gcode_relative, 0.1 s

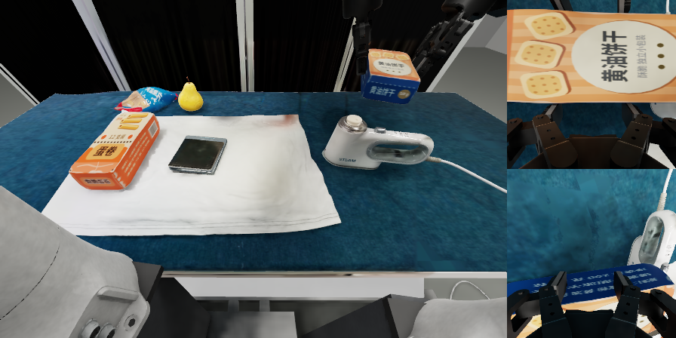R 509 -305 168, -17 30 -94, -94 23 24, 53. L 538 -189 164, -12 -32 -94, -97 24 4, 67. Camera -23 12 331, 69 9 -72, 13 -99 0

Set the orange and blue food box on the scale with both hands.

T1 G91 G1 X0.0 Y0.1 Z0.5 A0.0 B0.0 C0.0 S53.5
